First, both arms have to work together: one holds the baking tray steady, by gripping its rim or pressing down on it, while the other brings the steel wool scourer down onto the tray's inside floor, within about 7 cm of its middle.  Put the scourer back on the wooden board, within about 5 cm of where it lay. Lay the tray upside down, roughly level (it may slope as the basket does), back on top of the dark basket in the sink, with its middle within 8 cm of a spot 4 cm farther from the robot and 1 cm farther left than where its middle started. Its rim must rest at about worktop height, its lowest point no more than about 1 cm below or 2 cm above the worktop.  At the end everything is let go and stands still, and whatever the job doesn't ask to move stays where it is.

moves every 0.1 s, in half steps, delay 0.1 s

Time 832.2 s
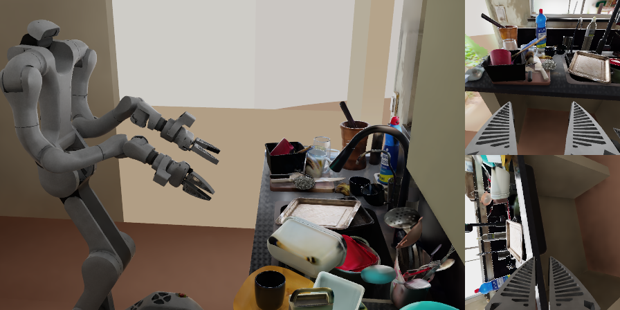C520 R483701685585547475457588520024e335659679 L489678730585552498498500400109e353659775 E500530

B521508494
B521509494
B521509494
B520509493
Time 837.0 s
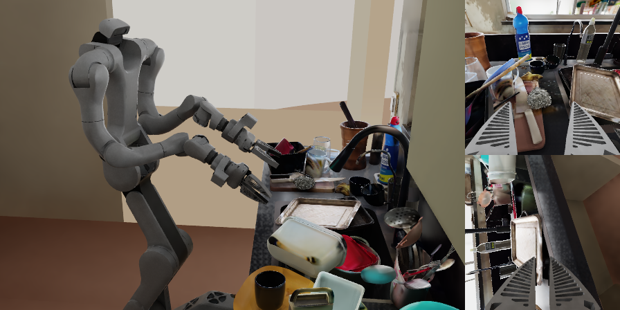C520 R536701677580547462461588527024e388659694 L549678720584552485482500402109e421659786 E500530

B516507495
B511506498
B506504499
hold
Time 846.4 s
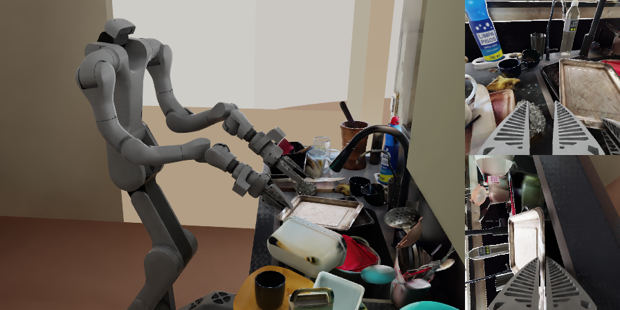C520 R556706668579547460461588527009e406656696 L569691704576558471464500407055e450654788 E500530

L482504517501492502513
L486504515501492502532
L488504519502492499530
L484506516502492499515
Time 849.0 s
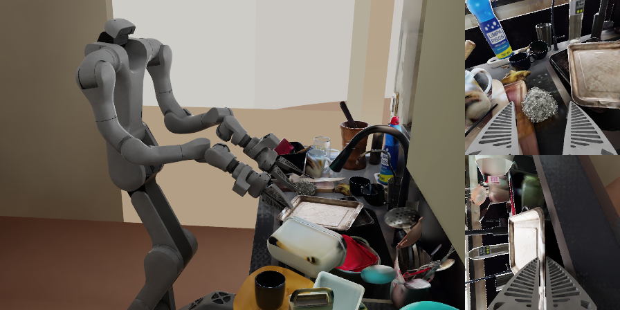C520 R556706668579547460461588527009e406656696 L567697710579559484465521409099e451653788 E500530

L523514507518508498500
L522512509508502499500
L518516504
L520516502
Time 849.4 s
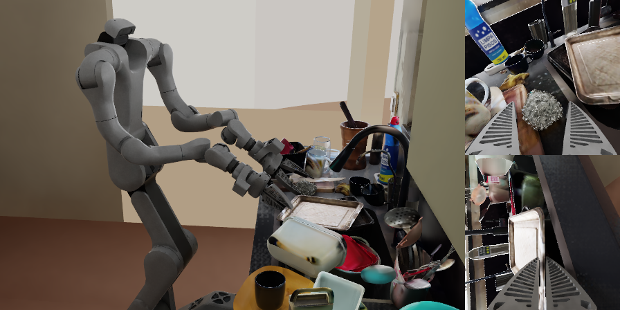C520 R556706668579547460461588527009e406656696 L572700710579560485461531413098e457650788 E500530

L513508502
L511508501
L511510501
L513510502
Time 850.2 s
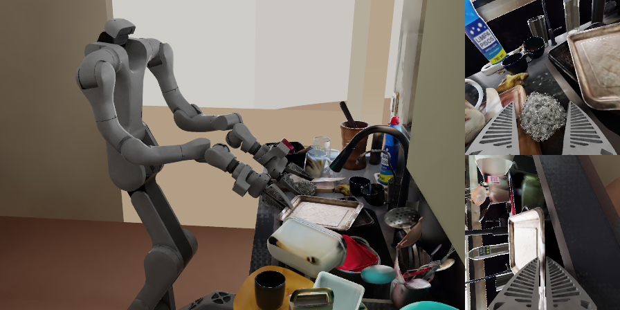C520 R556706668579547460461588527009e406656696 L576703709579559486461531414097e460648787 E500530

L503502501500500500489
L503502503500500500489
L501502504500500500489
L501502504502500499489
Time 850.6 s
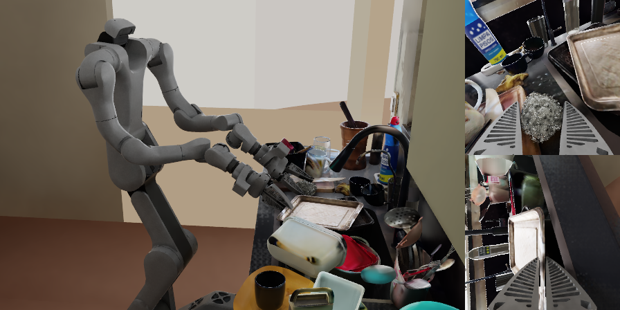C520 R556706668579547460461588527009e406656696 L576703709579559485461531414080e461648787 E500530

L501502504502500499489
L501504502500500500489
L500502500500500500489
L501502502501500502489
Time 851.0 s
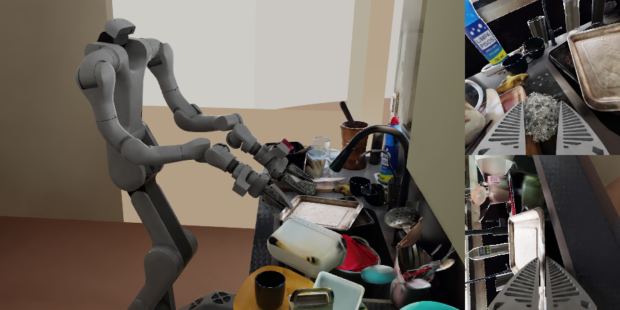C520 R556706668579547460461588527009e406656696 L577703709579559485461532414065e461648787 E500530

L499502503501500502495
L500502500500500500495
L500502500500500500495
L500500500500500500505
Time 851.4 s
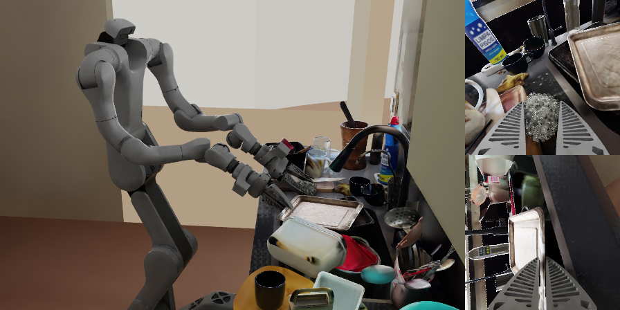C520 R556706668579547460461588527009e406656696 L577703709579559486461532414065e461648787 E500530

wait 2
L497464486486498503500
L495426472472496505500
L495436442475508507500
L498466425483518506500
L506478443489516504500
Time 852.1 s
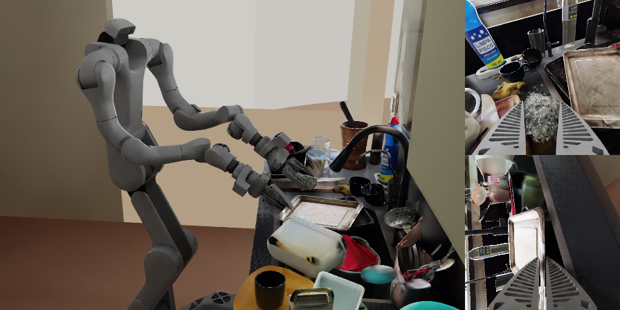C520 R556706668579547460461588527009e406656696 L576694702577559475458518411065e461648787 E500530

L508484442490516501500
L510486429490520501500
L510488431490520501500
L513486432490518501500
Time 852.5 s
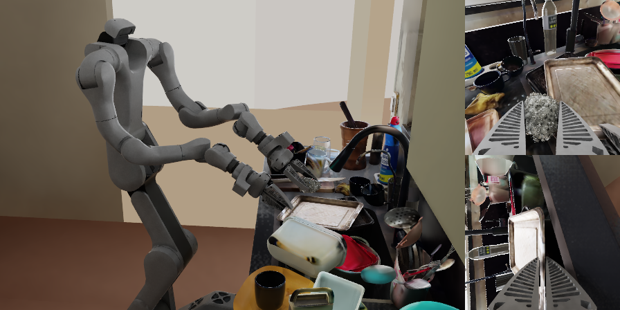C520 R556706668579547460461588527009e406656696 L577692689571559461446511417065e466644787 E500530

L513490428488520502500
L512490435490518501489
L513498445494516500495
L507506445494516502489
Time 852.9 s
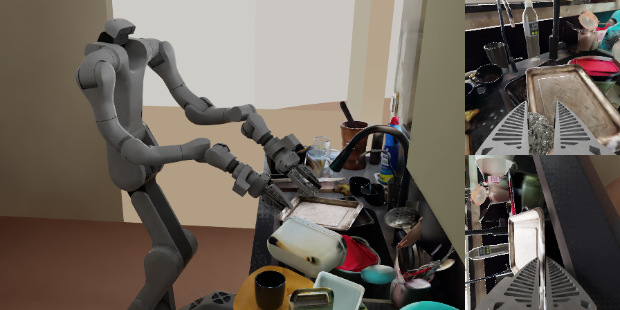C520 R556706668579547460461588527009e406656696 L578692676564557449435505424051e472639786 E500530

L500500500500500500489
L500500500500500500489
L494510489499504503489
L501502491498502501489
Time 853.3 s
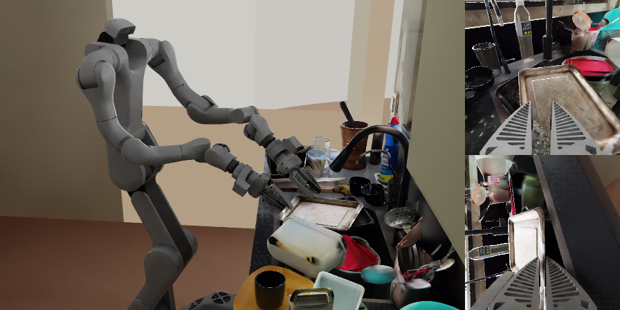C520 R556706668579547460461588527009e406656696 L579693673562557446432504427033e474637785 E500530

L501494496498500501489
L499496496500500500489
L499498496500500500489
L501496496500500500492
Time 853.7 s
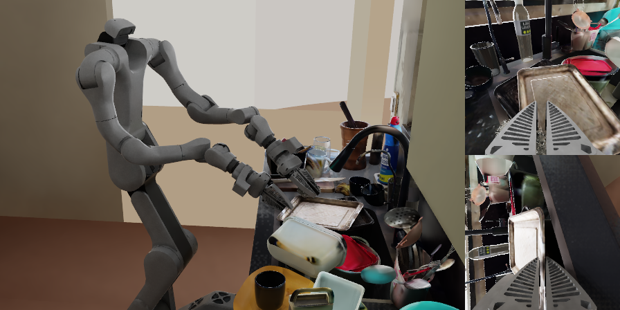C520 R556706668579547460461588527009e406656696 L579693672561557446432503427014e475637785 E500530

L499498496500502500494
L499500496500500500495
hold
hold
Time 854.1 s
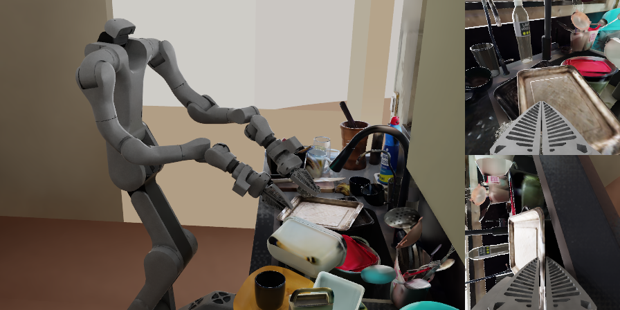C520 R556706668579547460461588527009e406656696 L579692672561557445432504427000e475637785 E500530

hold
hold
L492488526499500503533
L482474553499500503533
L478476567501498502537
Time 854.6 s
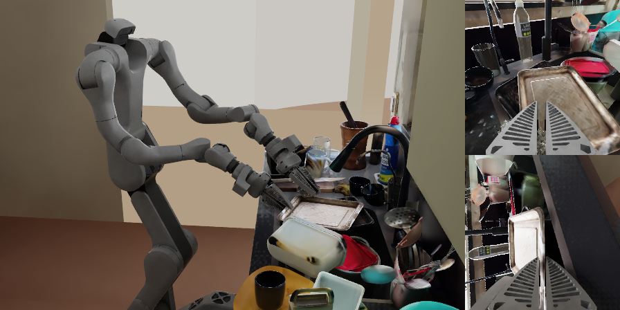C520 R556706668579547460461588527009e406656696 L578690675561557445432502427021e474638787 E500530

L472486567501498502521
L470496561499496503537
L469504553501496502529
L471508539501498502515
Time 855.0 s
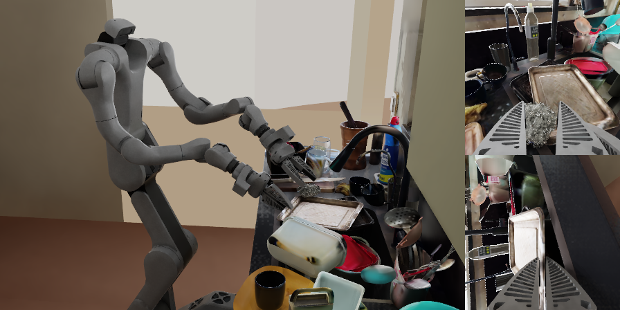C520 R556706668579547460461588527009e406656696 L572687686561557446433501426069e469642797 E500530

L485506524
L490506520501498502528
L488504521501498502528
L486504522500498500515
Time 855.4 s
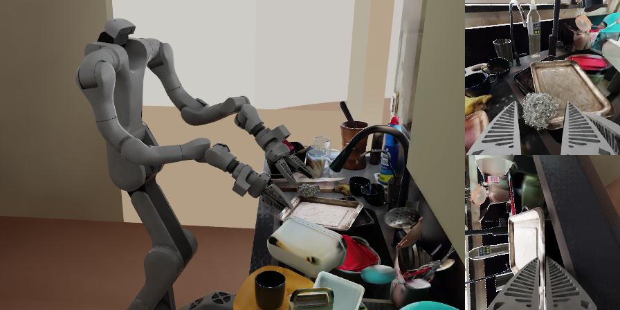C520 R556706668579547460461588527009e406656696 L569688691561558446434500425096e465645800 E500530

L489504518
L491504516
L493502515
L493502517
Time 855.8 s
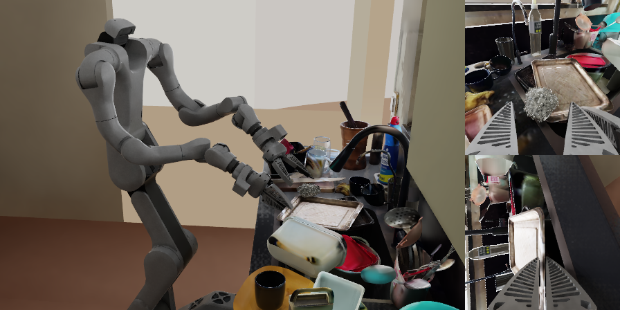C520 R556706668579547460461588527009e406656696 L566688694561558446434500425104e462646803 E500530

L493502517
L496502512
L498502507
L501500504
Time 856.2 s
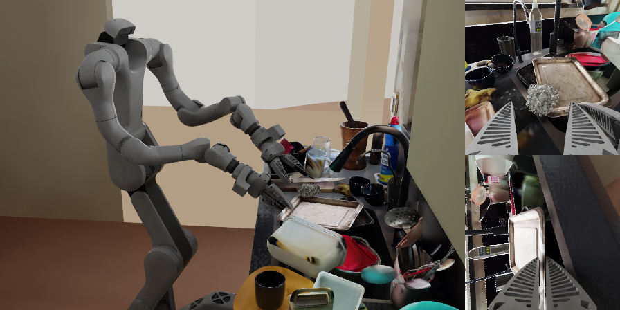C520 R556706668579547460461588527009e406656696 L565689696561558447434500425104e461647804 E500530

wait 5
L516514486501498502500
L531528473
L536524464
L534516469
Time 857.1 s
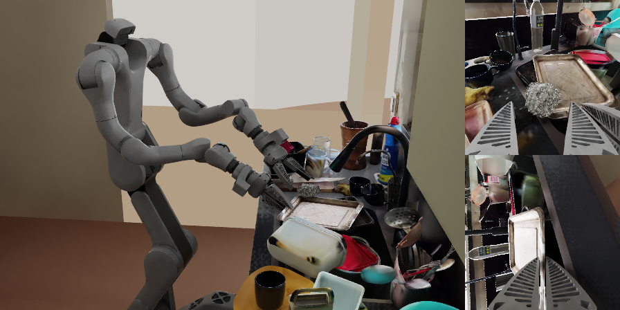C520 R556706668579547460461588527009e406656696 L568693694561560448435500424104e463646802 E500530

L529512473
L519504481
L514502485
L513506483
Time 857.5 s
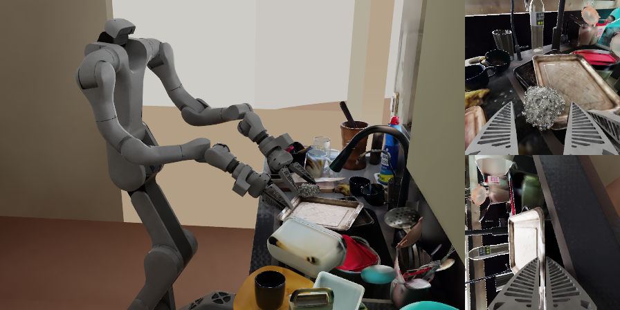C520 R556706668579547460461588527009e406656696 L573696690561559448435499424104e467644798 E500530

L513506483
L514504485
L512504485
L512504485
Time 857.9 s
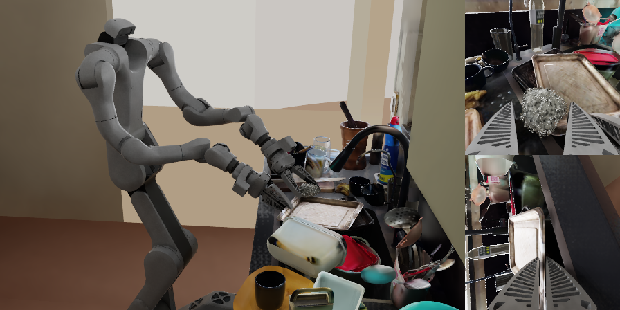C520 R556706668579547460461588527009e406656696 L575698688561559448435499424104e468643796 E500530

L512502485502500499500
L509500489
L506498492500502500495
L503500497500502500495
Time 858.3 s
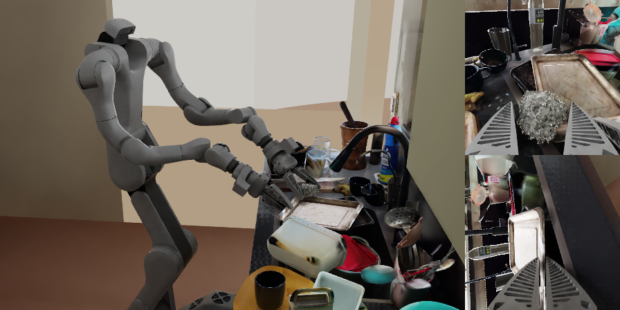C520 R556706668579547460461588527009e406656696 L576699686561560448435499424103e470642794 E500530

L503498497501500497490
L501498497501500497490
L501498496499500498490
L501498497500500500490
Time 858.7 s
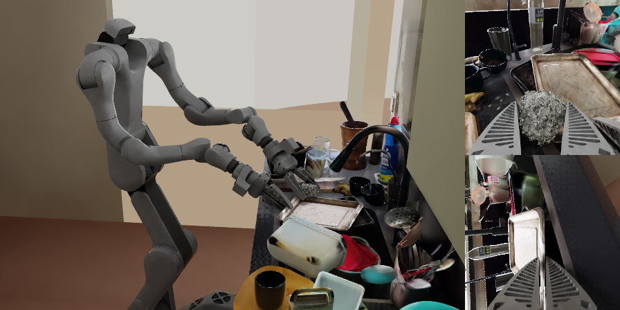C520 R556706668579547460461588527009e406656696 L577699686561560448435500424088e470642794 E500530

L499500498500500500490
L500500500500500500490
L500502500500500500490
L500502500500500500490
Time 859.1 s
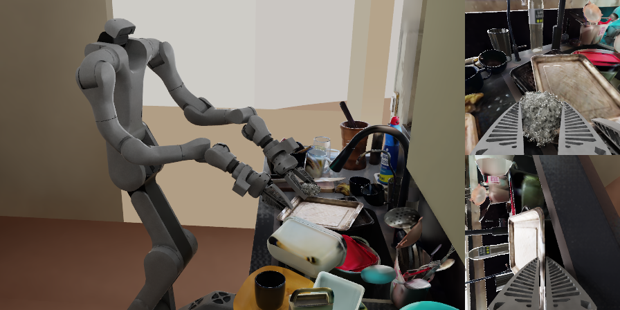C520 R556706668579547460461588527009e406656696 L577699686561559448435500424075e470642794 E500530

L500500500500500500495
L500502500500500500495
L500500500500500500495
L500500500500500500505
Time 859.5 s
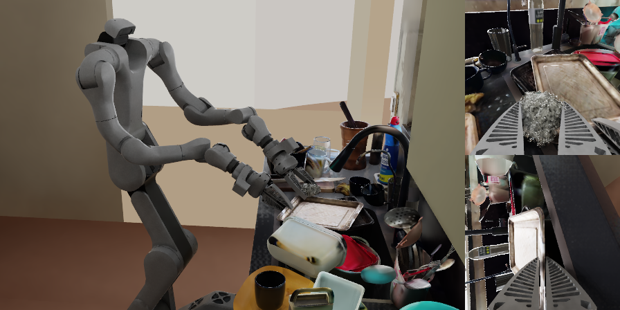C520 R556706668579547460461588527009e406656696 L577699686561559448435500424074e471641794 E500530

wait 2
L506484481497514499500
L510470461497528497500
L527470457498522494500
L534476452498512494500
L520484466499506496500
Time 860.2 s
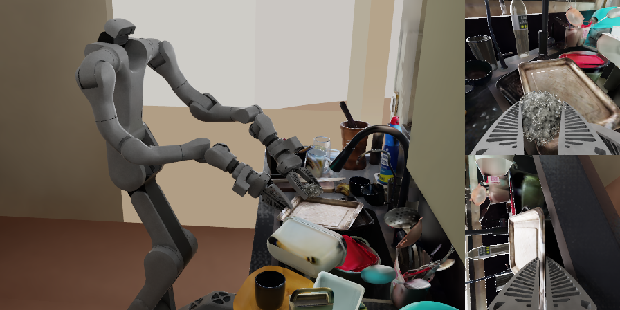C520 R556706668579547460461588527009e406656696 L578696678554558439425500434074e476636793 E500530

L516488465499504498500
L514496461499506498500
L514492459497506499500
L512492473
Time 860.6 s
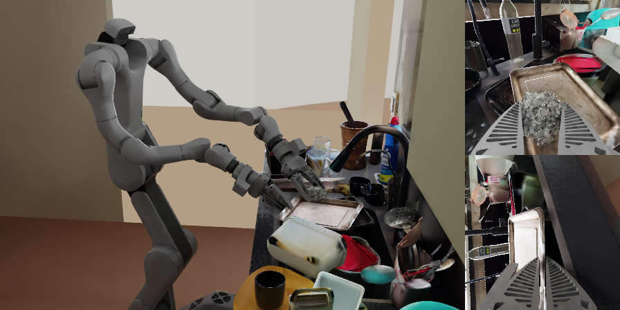C520 R556706668579547460461588527009e406656696 L580695670552557436422500437074e480632788 E500530

L507496477
L503500478
L502502480
L503500484
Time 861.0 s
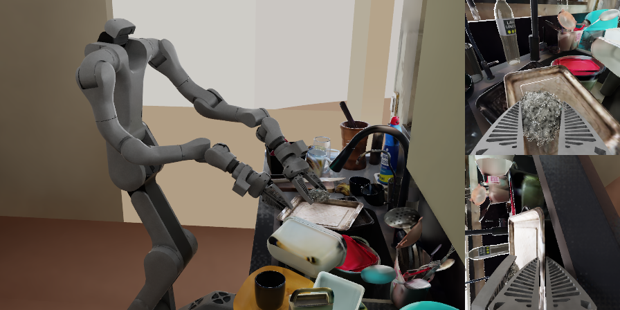C520 R556706668579547460461588527009e406656696 L581696666551557435422500438074e482629783 E500530

L504500486
L504500486
L504502486
L505500490
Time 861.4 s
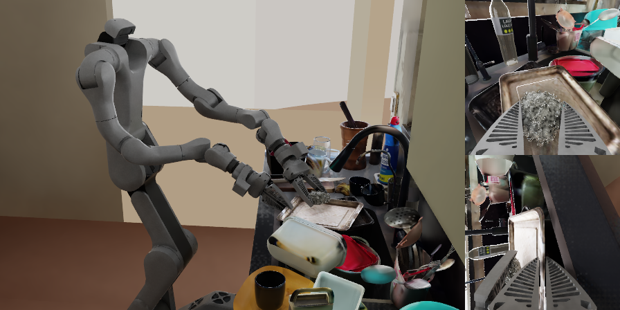C520 R556706668579547460461588527009e406656696 L581696663551557435422500438074e482628781 E500530

L505496496
L504496499
L504498501
L504498501
L504496501
hold
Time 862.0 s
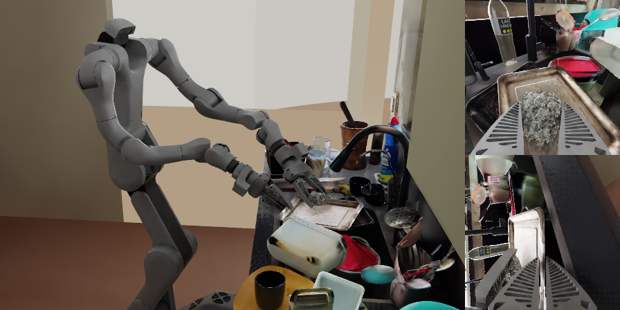C520 R556706668579547460461588527009e406656696 L581696662551556435422500438074e482628780 E500530

hold
L500506500
L500512500
L500514500
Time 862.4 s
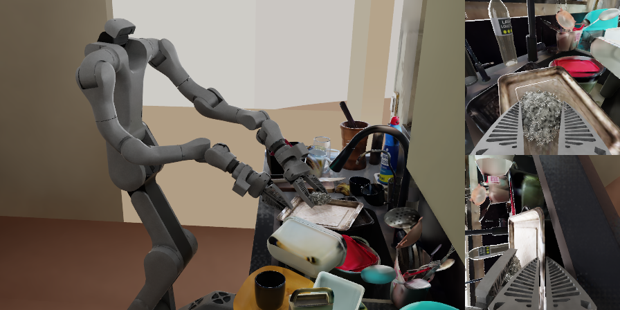C520 R556706668579547460461588527009e406656696 L581697662551556435422500438074e482628779 E500530

L499514498
L499512498
L499512498
L499514498
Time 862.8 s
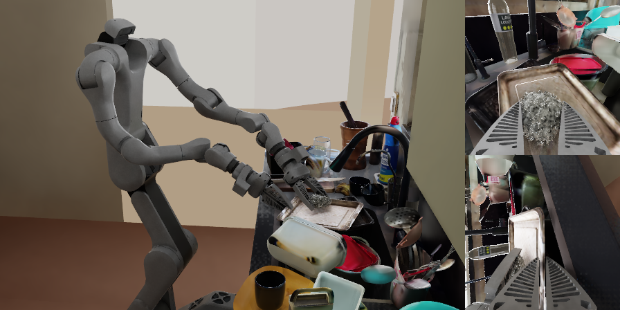C520 R556706668579547460461588527009e406656696 L582699662552556436422500437074e482628779 E500530

L497514497
L497514497
L500500500
L500500500
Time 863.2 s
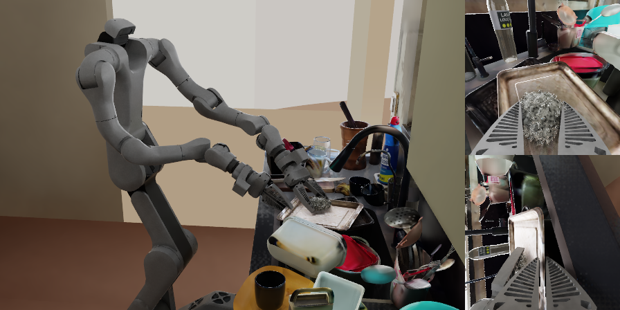C520 R556706668579547460461588527010e406656696 L582701662552556435422500438074e482627778 E500530

hold
hold
hold
hold
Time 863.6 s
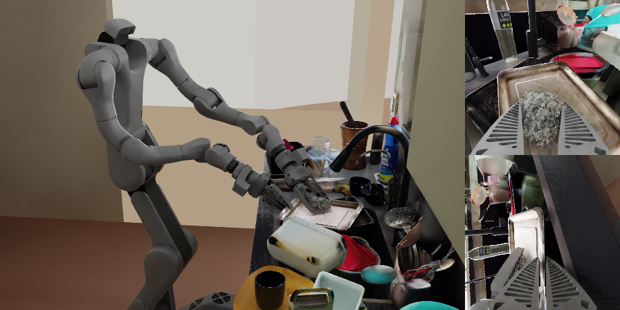C520 R556706668579547460461588527010e406656696 L582701662552556435422500438074e482627777 E500530

L509502501
L518500502
L523496505
L523496505
L506498500
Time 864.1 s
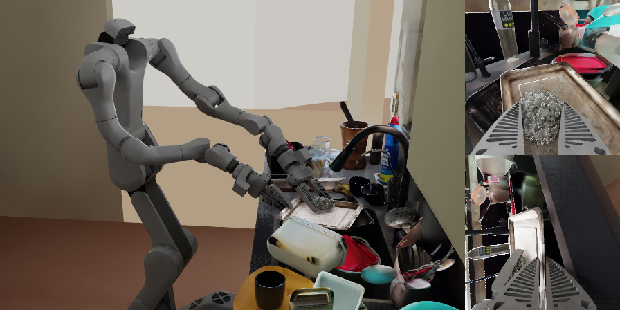C520 R556706668579547460461588527010e406656696 L585701663551556435422500438074e484624776 E500530

L492498496
L487504498
L487510505
L486508503
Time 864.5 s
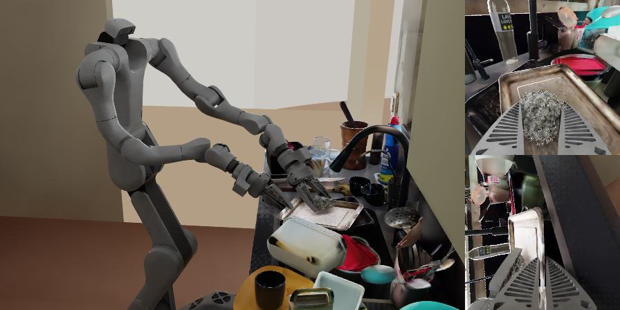C520 R556706668579547460461588527010e406656696 L584700662551556435421500438074e484624776 E500530

L486508503
L491508505
L498506505
L500504506
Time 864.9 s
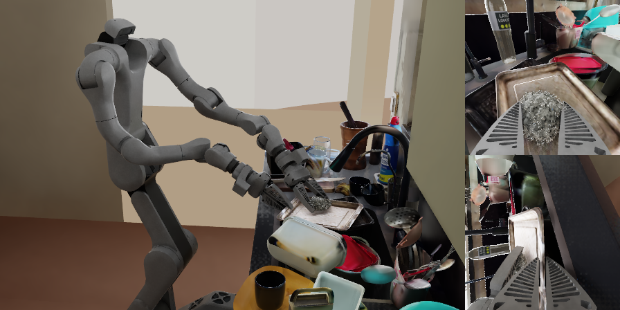C520 R556706668579547460461588527010e406656696 L582701661551556435421500438074e482627777 E500530

L502504506
L502504506
L501504504
L501504504
L501504502
